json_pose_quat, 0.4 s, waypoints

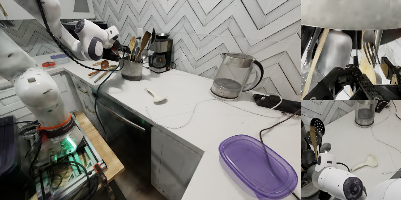R 525 173 194, 82 23 -52, -27 96 0, 39. Camera 42 -592 411, 55 60 -58, 73 -68 0
{"arm": {"position": [0.525, 0.173, 0.194], "rotation": [0.487, -0.121, 0.862, 0.067], "gripper": 0.039}}

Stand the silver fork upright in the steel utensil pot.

{"arm": {"position": [0.467, 0.150, 0.261], "rotation": [0.391, -0.114, 0.912, 0.051]}}
